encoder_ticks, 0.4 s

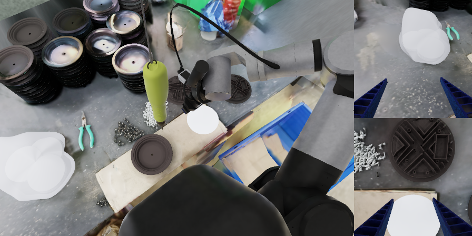R joints 53 -131 -51 -119 -94 49 -42, 384 -306 41, 31 1 -95, 5 -100 0, 76. L joints 46 67 58 -123 109 50 118, 343 416 157, 76 -31 -57, -38 -93 0, 103. Camera 120 -27 746, 33 -25 -91, -60 -80 0
2654,562,1464,695,984,2602,1574,76,2569,2806,2712,654,3293,2612,3387,103

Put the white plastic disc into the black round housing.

2663,558,1468,693,995,2590,1582,76,2569,2806,2712,654,3293,2612,3387,103
